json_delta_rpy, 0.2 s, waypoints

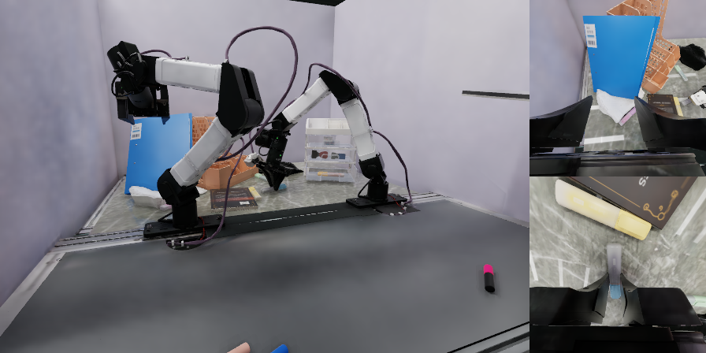R 255 -31 17, -12 35 -93, 95 33 0, 22. L 229 390 280, 95 -7 -30, -7 -100 0, 86. Camera -677 316 307, 92 -31 -24, -32 -95 0

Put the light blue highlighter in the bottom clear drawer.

{"right": {"position": {"x": -0.9, "y": -2.1, "z": 24.0}, "rotation": {"roll": 0.1, "pitch": -0.1, "yaw": 0.3}, "grip": 0.00}, "left": {"position": {"x": -0.1, "y": -0.4, "z": -0.5}, "rotation": {"roll": -0.4, "pitch": 0.3, "yaw": 0.2}, "grip": 1.00}}
